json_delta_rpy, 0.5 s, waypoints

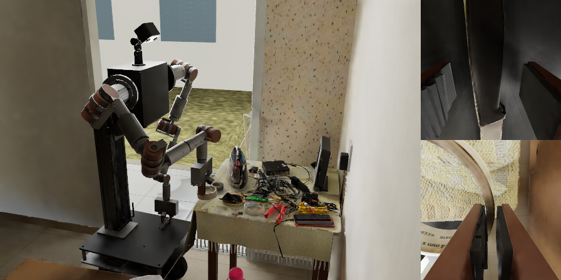R 391 -275 81, -1 -1 -100, -2 -100 1, 6. L -14 156 -414, 0 -9 -100, -100 -1 0, 45. Camera 933 -1683 876, -32 88 -34, 94 34 0

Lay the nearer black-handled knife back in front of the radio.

{"right": {"position": {"x": 0.0, "y": -0.1, "z": 0.1}, "grip": 0.00}, "left": {"position": {"x": 0.0, "y": 1.0, "z": -4.2}, "rotation": {"roll": 0.0, "pitch": 0.1, "yaw": 0.1}}}
